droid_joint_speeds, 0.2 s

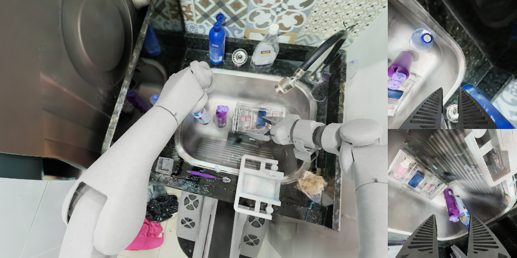R joints 74 18 168 -98 -18 -3 -56, 584 -40 299, 25 55 -80, -76 62 19, 77. L joints -62 3 164 -69 63 -30 20, 749 174 304, 52 -2 -85, 69 60 41, 35. Camera 354 65 1027, 23 16 -96, 22 -97 -11

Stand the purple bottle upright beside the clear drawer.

[-0.03, 0.01, -0.03, 0.04, 0.00, 0.01, -0.06, 0.35, 0.00, 0.00, 0.00, 0.00, 0.00, 0.00, 0.00, 0.70]
